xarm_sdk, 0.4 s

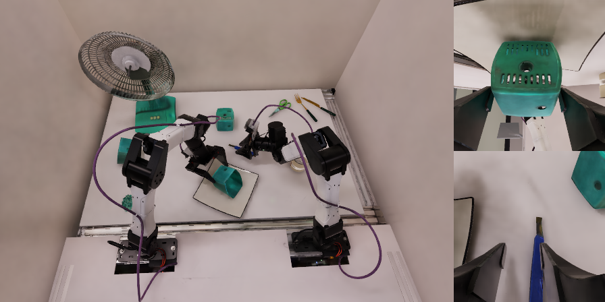R 405 -47 44, 37 87 -31, 91 -41 -5, 40. L 266 51 85, -28 -37 -88, 80 -60 0, 77. Camera -210 42 964, 55 -3 -84, -5 -100 0
right.set_servo_cartesian([405.0, -46.8, 43.6, -170.1, -71.5, 56.6])
right.set_gripper_position(408)
left.set_servo_cartesian([266.0, 50.9, 85.0, -180.0, 27.8, 53.1])
left.set_gripper_position(799)

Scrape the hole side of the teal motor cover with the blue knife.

right.set_servo_cartesian([422.3, -53.3, 50.9, -178.5, -73.2, 60.1])
right.set_gripper_position(415)
left.set_gripper_position(564)
